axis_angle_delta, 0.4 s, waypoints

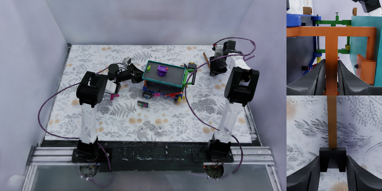R 494 -401 39, 45 5 -89, 10 -100 0, 32. L 419 24 118, 32 -95 0, 0 0 100, 14. Camera -194 36 937, 50 1 -86, 0 -100 -1

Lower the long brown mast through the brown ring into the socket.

right position: -7.6 -0.3 4.3; rotation: -0.02 -0.24 0.97 8.5; gripper: 0.0
left position: -0.1 -0.2 0.0; rotation: 0.23 0.66 0.72 0.3; gripper: 0.0
